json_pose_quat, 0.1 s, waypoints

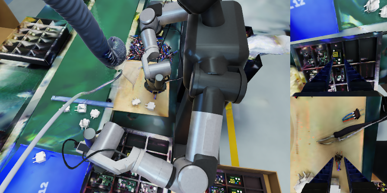R 188 -28 23, 2 -30 -95, -99 -10 1, 36. L 340 435 119, 24 -3 -97, -13 -99 0, 41. Camera 141 579 916, 10 -53 -84, -98 -19 0
{"right": {"position": [0.188, -0.028, 0.023], "rotation": [0.106, 0.734, -0.662, 0.111], "gripper": 0.036}, "left": {"position": [0.340, 0.435, 0.119], "rotation": [0.006, 0.991, -0.062, 0.121], "gripper": 0.041}}

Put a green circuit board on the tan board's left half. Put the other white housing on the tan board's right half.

{"right": {"position": [0.193, -0.031, 0.038], "rotation": [0.107, 0.731, -0.664, 0.119], "gripper": 0.037}, "left": {"position": [0.341, 0.436, 0.120], "rotation": [0.007, 0.990, -0.070, 0.123]}}
